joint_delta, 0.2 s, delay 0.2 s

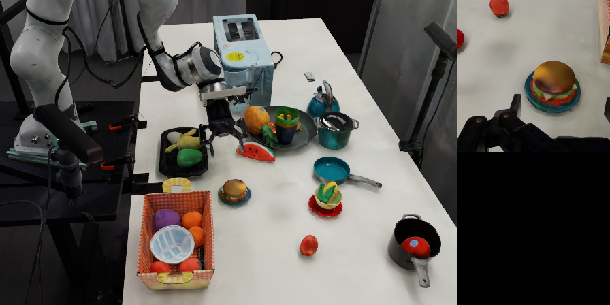R joints 0 25 -1 -129 -85 126 -30, 529 -182 99, 16 -82 -55, -98 -19 0, 88. Camera 458 -1207 962, 5 77 -64, 100 -7 0

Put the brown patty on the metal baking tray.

R501521489509471490522499
